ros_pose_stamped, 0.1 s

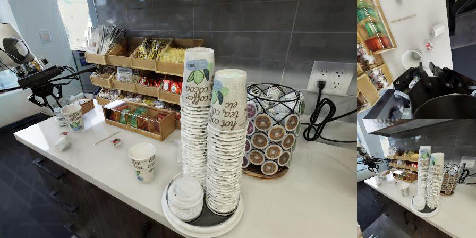R 509 383 141, 22 -5 -97, -95 23 -23, 30. Camera 187 -541 495, 70 53 -48, 58 -81 -4
pose: {position: {x: 0.5094, y: 0.3834, z: 0.1413}, orientation: {x: -0.614, y: 0.780, z: -0.090, w: 0.072}}
gripper: {position: 0.0298}

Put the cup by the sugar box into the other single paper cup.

pose: {position: {x: 0.5233, y: 0.3835, z: 0.1133}, orientation: {x: -0.612, y: 0.783, z: -0.090, w: 0.068}}
gripper: {position: 0.0302}
